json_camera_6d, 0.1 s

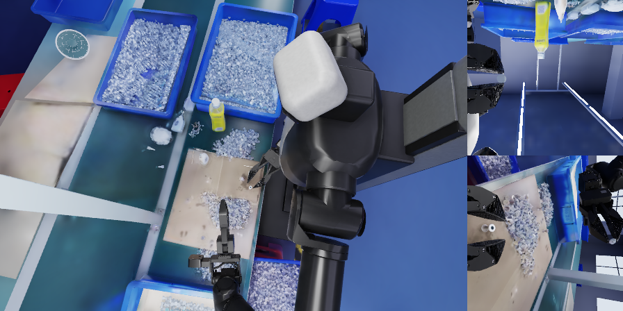R 77 119 1006, -66 75 5, -72 -65 22, 27. L -36 162 817, -8 -99 7, -5 -7 -100, 13. Camera 1047, 0 -30 -95
{"right": {"position": [0.077, 0.119, 1.006], "rotation": [-0.196, -0.111, -0.974, -0.724, -0.654, 0.220], "gripper": 0.027}, "left": {"position": [-0.036, 0.162, 0.817], "rotation": [-0.996, 0.078, 0.041, -0.047, -0.067, -0.997], "gripper": 0.013}}

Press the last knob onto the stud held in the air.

{"right": {"position": [0.081, 0.120, 1.011], "rotation": [-0.199, -0.107, -0.974, -0.715, -0.664, 0.219], "gripper": 0.027}, "left": {"position": [-0.036, 0.162, 0.817], "rotation": [-0.996, 0.078, 0.042, -0.047, -0.067, -0.997], "gripper": 0.000}}
